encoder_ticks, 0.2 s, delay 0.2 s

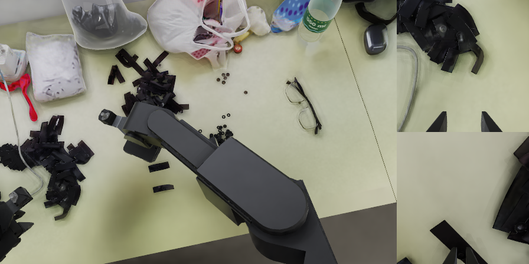R joints -70 -1 99 -32 -79 19 66, 569 -12 20, 0 1 -100, 82 -57 0, 7. L joints 56 -55 -73 89 65 -27 -55, 448 257 96, 19 -32 -93, -87 -49 -1, 26. Camera 328 -66 926, 26 -6 -96, -21 -98 0
1253,2031,3178,1689,1153,2261,2804,7,2689,1417,1216,3055,2789,1740,1423,26

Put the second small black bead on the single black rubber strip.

1256,2032,3181,1689,1153,2262,2806,3,2689,1417,1216,3055,2789,1740,1423,26
